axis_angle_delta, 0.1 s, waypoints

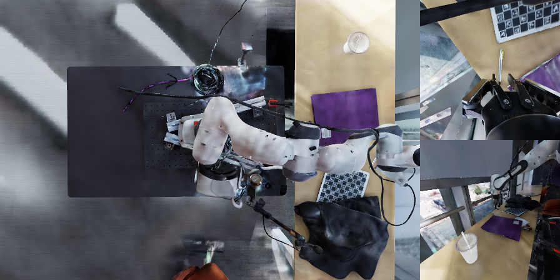R 766 -84 60, 0 0 -100, -85 52 0, 36. Camera -12 -57 2005, 0 1 -100, 100 2 0

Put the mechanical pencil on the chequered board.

position: -0.4 0.0 -0.7; rotation: -0.04 -0.26 0.97 0.2; gripper: 3.6
